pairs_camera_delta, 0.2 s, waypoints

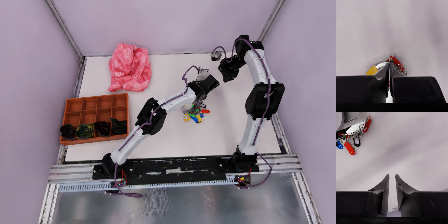R 307 -176 996, -38 27 89, 43 -79 43, 16. L 168 -109 1074, 7 -32 95, 99 14 -2, 2. Camera 947, 0 -47 -89

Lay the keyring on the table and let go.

R: rotation rx=+0.5 ry=+0.0 rz=-0.1 grip=+1 | L: position x=+0 y=+15 z=+7 rotation rx=-2.1 ry=-0.1 rz=-2.8 grip=-2
